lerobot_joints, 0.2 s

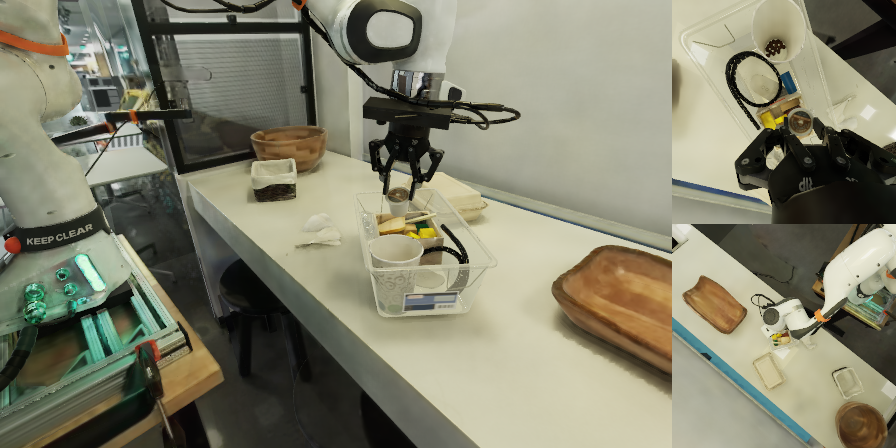R joints -36 24 5 -109 -1 127 -56, 512 -303 161, -8 9 -99, -41 91 11, 49. Camera 19 -696 406, 57 69 -45, 75 -66 -6
{"j1.pos": -35.5, "j2.pos": 23.5, "j3.pos": 4.7, "j4.pos": -109.4, "j5.pos": -0.8, "j6.pos": 127.2, "j7.pos": -55.6, "grip.pos": 55}

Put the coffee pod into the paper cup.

{"j1.pos": -31.5, "j2.pos": 17.5, "j3.pos": 0.8, "j4.pos": -112.0, "j5.pos": -12.5, "j6.pos": 122.5, "j7.pos": -48.6, "grip.pos": 10}
